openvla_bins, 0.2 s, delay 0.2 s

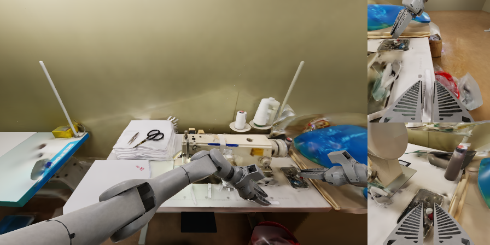R 599 254 749, -33 27 91, 89 -25 39, 22. L 363 340 657, 76 58 28, -10 53 -84, 29. Base. Camera 664, -1 -85 -53

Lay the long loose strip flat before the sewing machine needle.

128 128 128 128 128 128 49 125 130 129 129 127 130 51 128 128 128
